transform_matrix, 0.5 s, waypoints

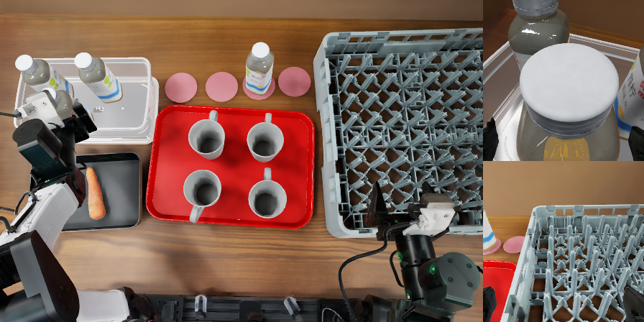R 252 -275 234, 96 1 -27, 1 -100 -1, 88. L 435 438 136, 82 36 -44, 40 -92 0, 89. Camera 145 5 880, 23 2 -97, 2 -100 -2
right matrix: 0.268 0.009 0.963 0.252 -0.004 -1.000 0.010 -0.275 0.964 -0.006 -0.268 0.234; gripper: 0.088
left matrix: 0.400 0.400 0.824 0.435 0.173 -0.916 0.361 0.438 0.900 -0.002 -0.436 0.136; gripper: 0.089

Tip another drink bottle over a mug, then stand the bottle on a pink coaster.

right matrix: 0.266 0.008 0.964 0.252 -0.003 -1.000 0.009 -0.275 0.964 -0.005 -0.266 0.234
left matrix: 0.404 0.399 0.823 0.453 0.174 -0.917 0.360 0.444 0.898 -0.002 -0.440 0.127; gripper: 0.090
